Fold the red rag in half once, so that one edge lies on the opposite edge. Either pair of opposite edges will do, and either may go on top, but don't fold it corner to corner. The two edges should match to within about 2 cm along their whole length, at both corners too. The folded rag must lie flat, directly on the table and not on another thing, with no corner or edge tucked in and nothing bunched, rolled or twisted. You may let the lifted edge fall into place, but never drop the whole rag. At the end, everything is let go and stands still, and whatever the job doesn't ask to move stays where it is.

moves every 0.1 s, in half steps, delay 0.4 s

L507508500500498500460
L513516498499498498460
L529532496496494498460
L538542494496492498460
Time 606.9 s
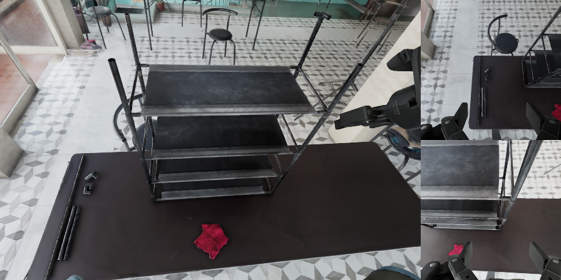C550 R590583336492586550599502513088 L389586312496588548599498511087

L557562493493488498464
L566572492493488498473
L583590489492486496483
L589598487491484494500
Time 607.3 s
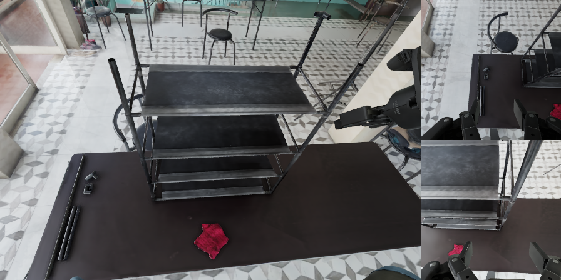C550 R590583336492586550599502513088 L392590312496588547599498513051

L597606486491480494500
L597606486491480494500
L599608487491480494500
L598608488488482494500
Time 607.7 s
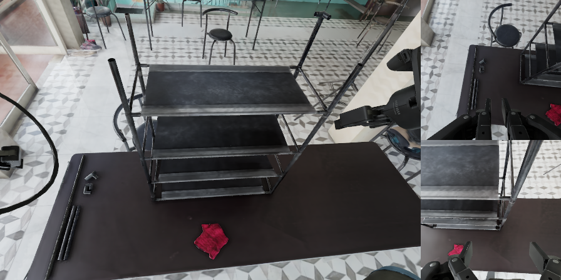C550 R590583336492586550599502513088 L405604310494591542598496522020

L598608488488482494500
L598610485488482494500
L598608485491480494500
L599610487489480495500
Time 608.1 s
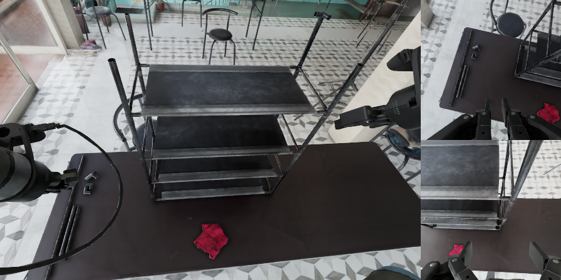C550 R590583336492586550599502513088 L423624308493593536594494534020

L598608488489480495500
L598610485488482494500
L598608485491482494500
L598610485491482494500
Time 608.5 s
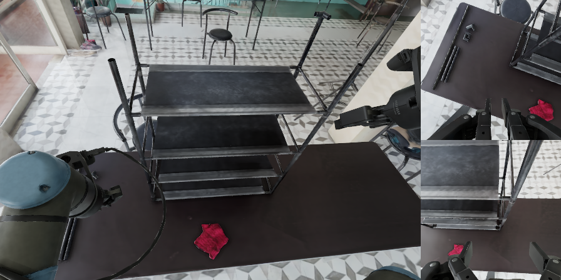C550 R590583336492586550599502513088 L441644306492596528589494545020

L597610486489480495500
L597610486488480494500
L599608487488480494500
L599606487491482494500
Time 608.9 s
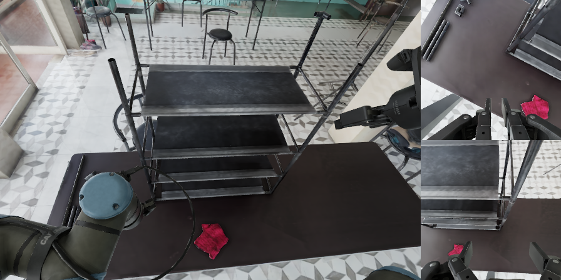C550 R590583336492586550599502513088 L459663303493597521583494556020

L599608487491482494500
L599608487491482494500
L599608487488480494500
L599606487489480495500
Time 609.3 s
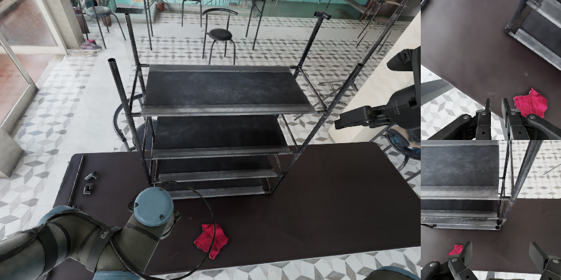C550 R590583336492586550599502513088 L477684301494599513575495566020

L588596488491482494500
L579586489494486495500
L563570491494488495500
L555560494493490498500
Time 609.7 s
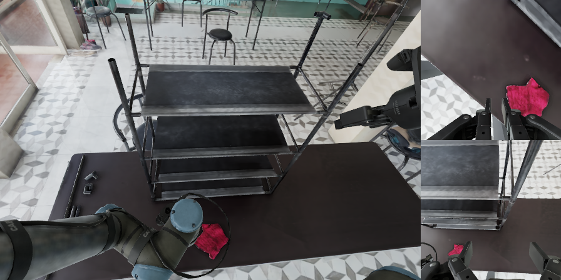C550 R590583336492586550599502513088 L495703298496600506566497575020

L538540494496492498500
L528528497
L513512498
L507506500
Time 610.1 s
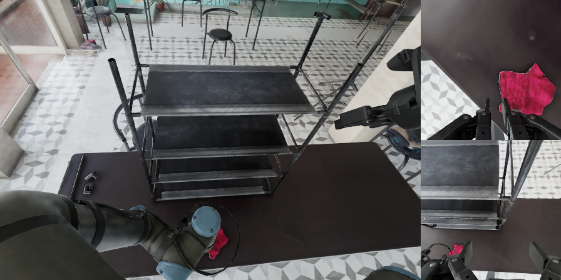C550 R590583336492586550599502513088 L509718296499600502559499581020

hold
hold
hold
hold
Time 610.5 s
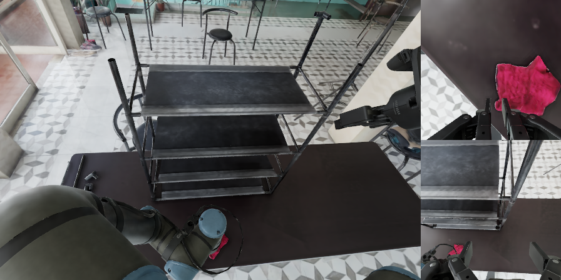C550 R590583336492586550599502513088 L513723296500600501556500583020

L498508504
L495516506
L493530510
L489538513
L493534510
L493526508
L497518502
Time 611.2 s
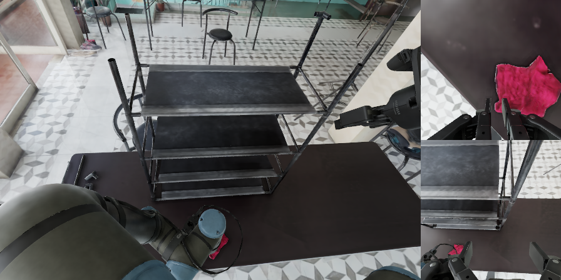C550 R590583336492586550599502513088 L513725296500600501556500583020

L497518502
L498516501
L498514501
L498508501
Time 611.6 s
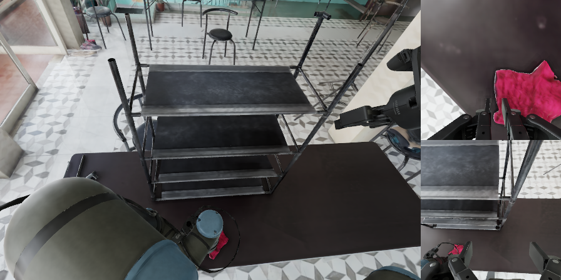C550 R590583336492586550599502513088 L512731298500600501556500583020

hold
hold
hold
L500502500499498498480
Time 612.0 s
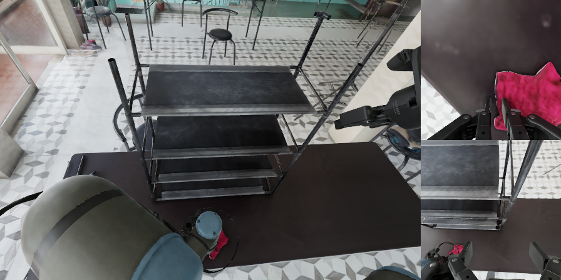C550 R590583336492586550599502513088 L512733298500600500556500583020

L500502500497498500480
L500502500500500500481
L500500500500500500491
L500500500500500500491
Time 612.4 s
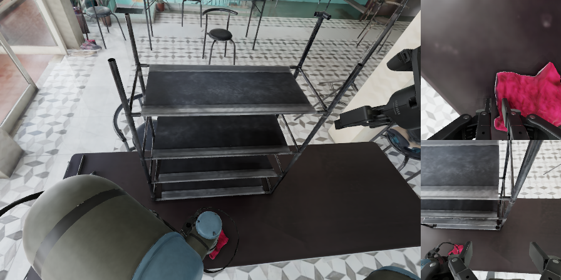C550 R590583336492586550599502513088 L512734298500600500556500583019

L500500497498500501491
hold
hold
hold
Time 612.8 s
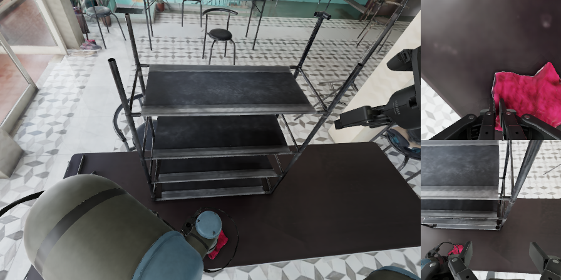C550 R590583336492586550599502513088 L512734298500600500556500583009

hold
L500488500
L500476500
L502456503
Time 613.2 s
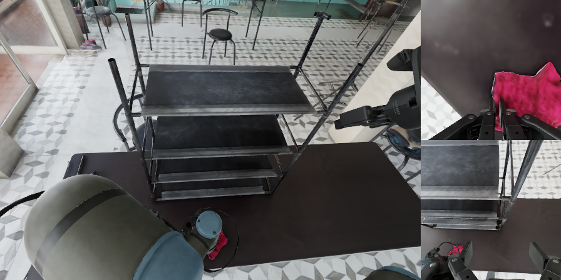C550 R590583336492586550599502513088 L512734298500600500556500583009

L504446505
L511440512500504500491
L517442520500508500491
L527450530500512500491
L532456536500514500491
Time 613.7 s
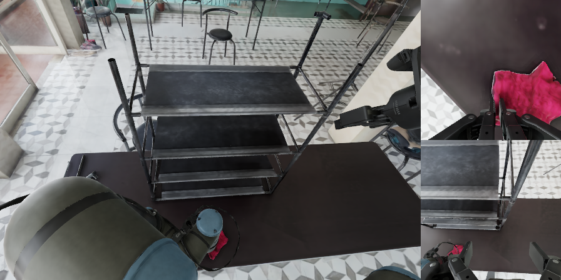C550 R590583336492586550599502513088 L512729298500600500556500583009

L538470542500514500491
L540480545500516500491
L540500545500516500491
L540512545500518500491
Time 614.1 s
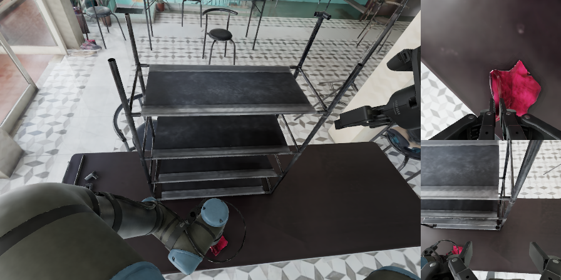C550 R590583336492586550599502513088 L515719302500600500560501580009

L533522538500514500491
L528522532500512500491
L521524522498510501491
L521524522498510501491
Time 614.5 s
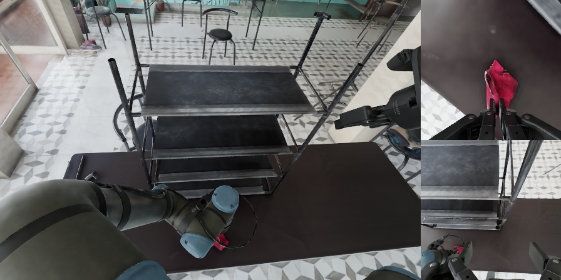C550 R590583336492586550599502513088 L522716310500600500567500575009

L520526520500508500491
L517528520500506500491
L513528515
L510528510
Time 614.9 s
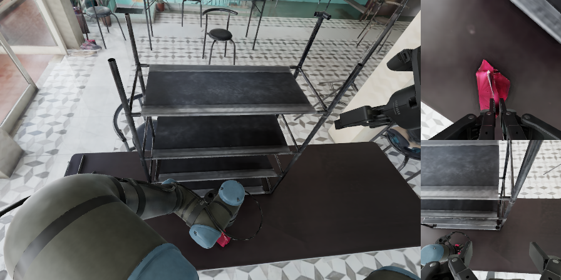C550 R590583336492586550599502513088 L528720317500600500573500568009

L504518502
L503508500
hold
hold
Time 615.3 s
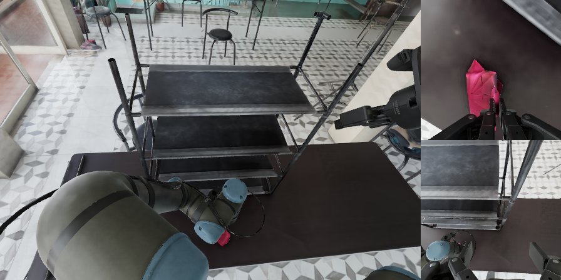C550 R590583336492586550599502513088 L531724320500600500575500566009

hold
hold
hold
hold
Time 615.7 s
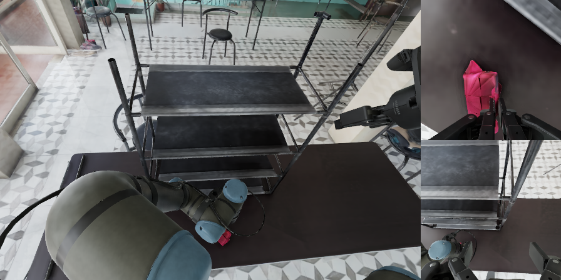C550 R590583336492586550599502513088 L531726321500600500575500566009

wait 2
L500500500500502500521
L500498500500502500521
L500496500500500500521
L500496500500500500512
L500490500
L501482502
L500462500
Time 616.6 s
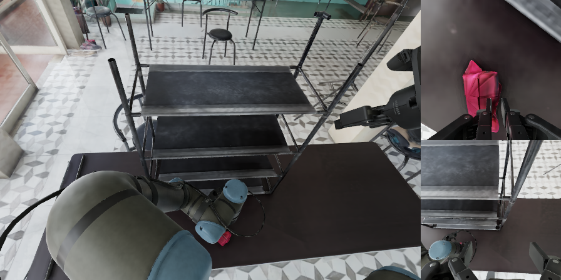C550 R590583336492586550599502513088 L531726321500600500576500565018

L499448496
L500426483
L499414471
L498414464
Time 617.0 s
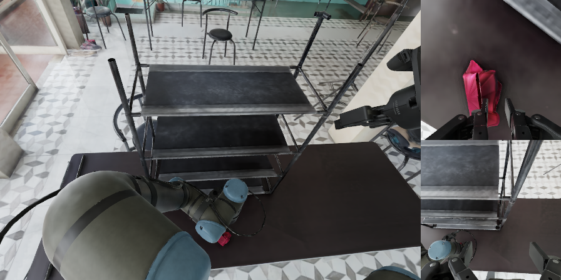C550 R590583336492586550599502513088 L531724321500600500576500565030

L498422467
L500444476
L500458483
L499480491
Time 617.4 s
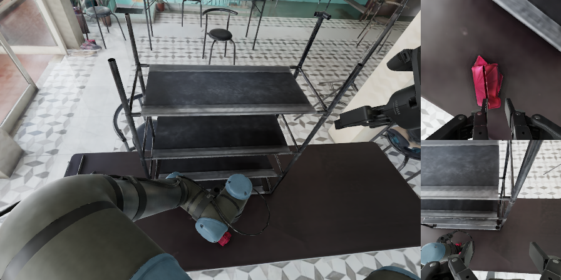C550 R590583336492586550599502513088 L531711317500600500576500565030

L499490496
hold
hold
hold
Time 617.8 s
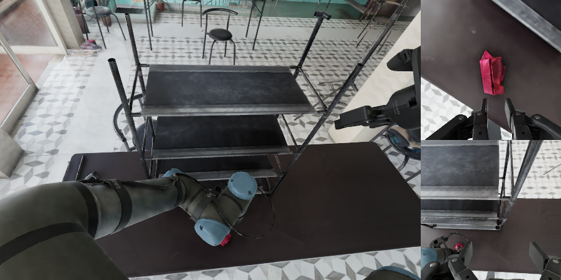C550 R590583336492586550599502513088 L531702313500600500576500565030

hold
hold
hold
hold
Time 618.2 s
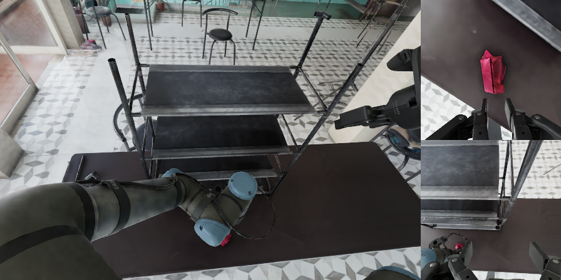C550 R590583336492586550599502513088 L531701313500600500576500565030

hold
hold
hold
hold
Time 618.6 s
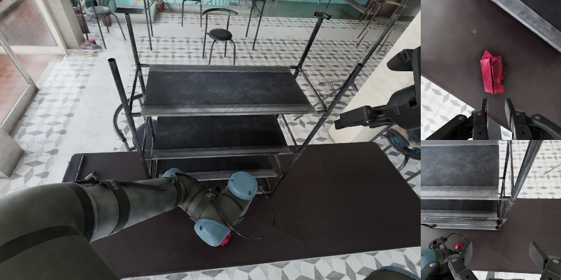C550 R590583336492586550599502513088 L531701313500600500576500565030

hold
hold
hold
hold
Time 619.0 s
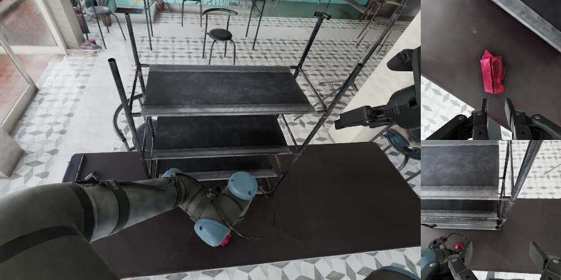C550 R590583336492586550599502513088 L531701313500600500576500565030

done
